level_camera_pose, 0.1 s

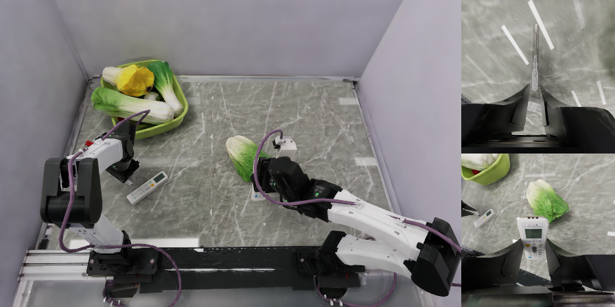R 113 810 413, -34 55 76, 93 28 22, 49. L -331 932 462, -40 90 16, 50 7 86, 26. Camera 969, 2 86 51, 100 -3 0
R528702353466555576593528522049 L417733365460590516550507586026

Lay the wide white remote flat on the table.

R524698353457543579590527534038 L421724368474594519551496586030
